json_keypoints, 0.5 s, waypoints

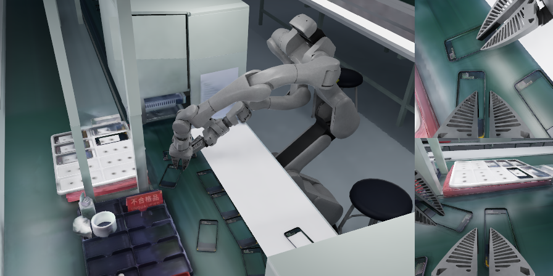R 511 -121 45, 78 -14 -61, -19 -98 -1, 23. L 580 -12 49, -3 -31 -95, -85 50 -14, 23. Camera 990 1484 1273, -28 -78 -56, -94 34 0
{"right": {"points": [418.0, -104.4, 119.1, 515.1, -100.2, 45.6, 507.1, -142.4, 45.0]}, "left": {"points": [582.8, 24.7, 163.0, 561.5, -1.3, 45.9, 598.2, -22.8, 51.8]}}

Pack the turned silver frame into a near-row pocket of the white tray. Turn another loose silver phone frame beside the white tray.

{"right": {"points": [414.3, -106.1, 118.2, 511.3, -101.9, 44.3, 503.0, -145.3, 44.3]}, "left": {"points": [581.9, 24.5, 161.9, 560.4, -0.6, 44.5, 597.7, -23.2, 50.8]}}
